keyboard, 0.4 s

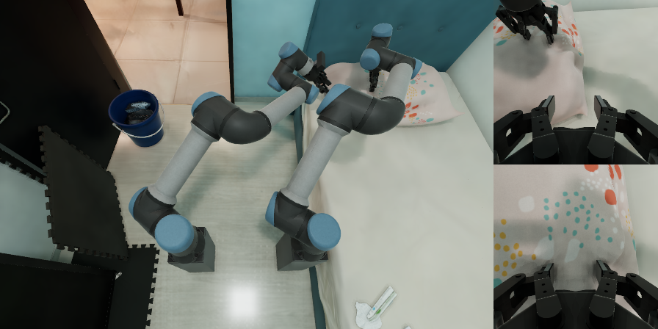R 662 873 939, 30 95 -7, -21 -1 -98, 51. L 412 828 871, 79 60 -10, -13 1 -99, 51. Camera 1493, 2 88 47, 100 -2 0

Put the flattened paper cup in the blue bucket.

R> d11 r43 s104 q6 j3 x1 L> a76 r31 s84 q1 j6
